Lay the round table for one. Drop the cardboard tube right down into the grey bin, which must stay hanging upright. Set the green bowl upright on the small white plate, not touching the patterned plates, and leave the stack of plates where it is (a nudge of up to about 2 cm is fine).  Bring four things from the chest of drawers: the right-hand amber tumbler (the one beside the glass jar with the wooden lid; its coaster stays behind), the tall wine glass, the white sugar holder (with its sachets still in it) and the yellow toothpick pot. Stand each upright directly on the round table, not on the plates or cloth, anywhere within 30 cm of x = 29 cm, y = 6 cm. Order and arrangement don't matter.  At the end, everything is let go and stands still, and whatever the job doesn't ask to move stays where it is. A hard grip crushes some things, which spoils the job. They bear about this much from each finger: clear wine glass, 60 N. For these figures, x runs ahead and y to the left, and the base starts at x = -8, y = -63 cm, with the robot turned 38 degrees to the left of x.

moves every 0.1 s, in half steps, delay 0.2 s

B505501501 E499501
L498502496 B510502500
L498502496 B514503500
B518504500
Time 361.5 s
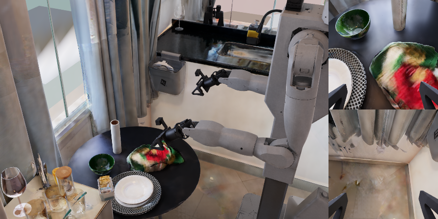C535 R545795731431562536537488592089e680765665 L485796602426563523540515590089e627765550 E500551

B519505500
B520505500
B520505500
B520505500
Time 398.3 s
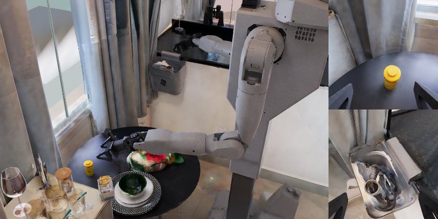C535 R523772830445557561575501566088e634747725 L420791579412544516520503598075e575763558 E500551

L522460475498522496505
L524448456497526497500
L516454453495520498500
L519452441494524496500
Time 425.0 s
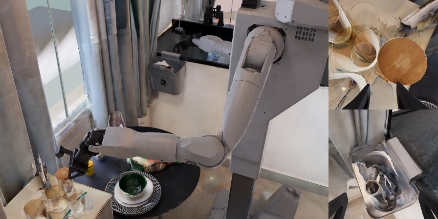C535 R522772830445557561575501566088e633747725 L401768512446584497491498600032e539723499 E500551

L478474451499492503500
L489480494
L497498508
L501504506
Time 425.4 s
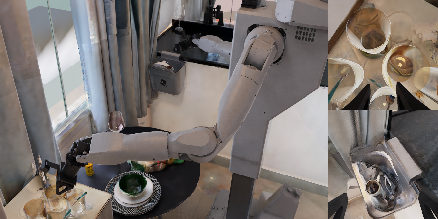C535 R522772830445557561575501567088e633747725 L395766494448585490483502598032e532712495 E500551

L500502504
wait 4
L486520493
L471542485
L468550482
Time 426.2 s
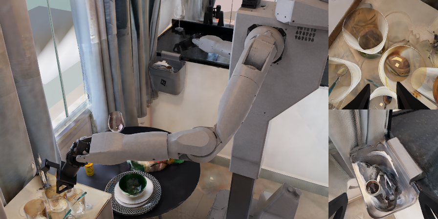C535 R522772830445557561575501567088e633747725 L395767495448585491483500599032e531713497 E500551

L469540490501500502500e464490527
L473528495e469486518
L477516493
L476506485
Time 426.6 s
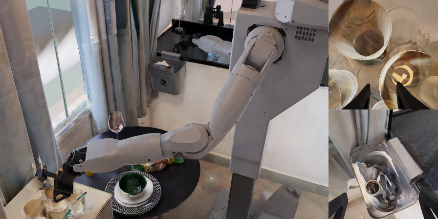C535 R522772830445557561575501567088e633747725 L391779494449586491485501599032e525713502 E500551

L480514489
L488512499500498500492
L496508506502500499492
L499500503502500499485
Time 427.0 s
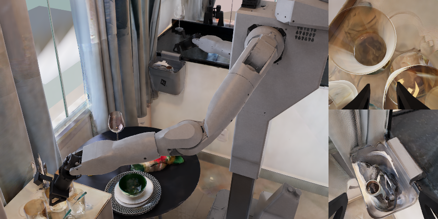C535 R522772830445557561575501567088e633747725 L387781491448585491484501599031e521712505 E500551

L498498496500500500485
L498496496500500500488
L498496496500500500492
L500498496500500500493
